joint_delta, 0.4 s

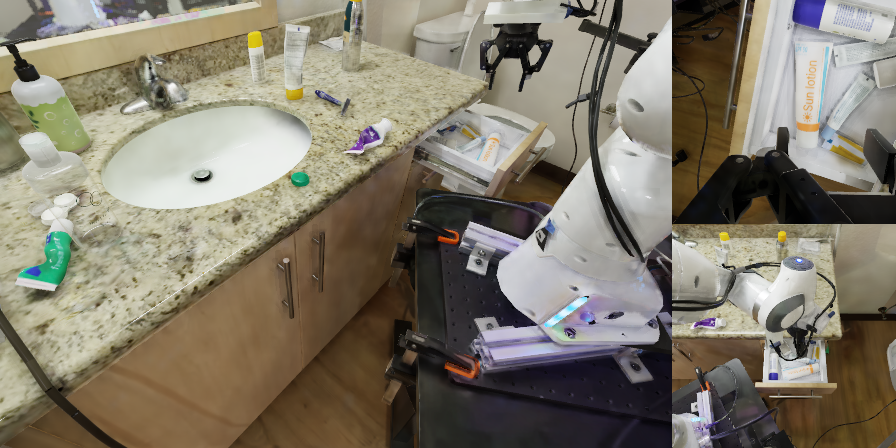R joints -46 5 -38 -137 -10 136 32, 475 21 66, -7 -17 -98, 33 93 -18, 55. Camera -341 296 368, 69 8 -72, 17 -98 5

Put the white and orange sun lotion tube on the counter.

R451657525556606577412501
